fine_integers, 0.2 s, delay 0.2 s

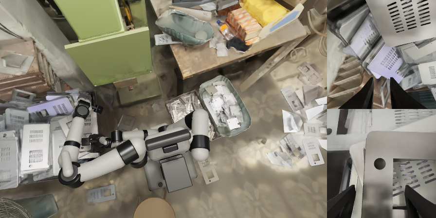R 141 455 81, 2 83 -55, 100 -7 -6, 60. L 359 418 212, 26 42 -87, -86 51 -1, 19. Camera -88 42 1302, 27 -7 -96, -26 -97 0
14096,45522,8127,-17041,-15323,-8472,5996,35858,41784,21247,-13171,23151,3427,1899

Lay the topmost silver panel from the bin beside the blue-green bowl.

13935,46712,7421,-16930,-15323,-8369,6154,35861,41758,21241,-13173,23154,3429,1988
